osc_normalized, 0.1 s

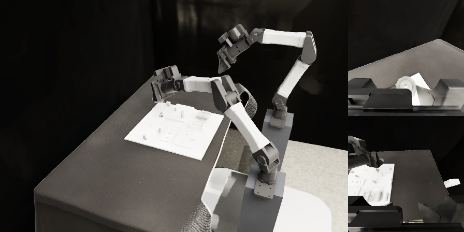R 331 -251 218, 73 0 -68, -1 -100 -1, 74. L 609 -47 87, 78 -39 -49, -45 -89 0, 58. Camera 22 1153 819, 33 -78 -53, -92 -39 0

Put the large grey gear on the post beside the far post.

[0.000, 0.000, 0.000, 0.000, 0.000, 0.000, -1.00, -0.024, 0.063, 0.012, -0.013, -0.033, 0.028, -0.29]
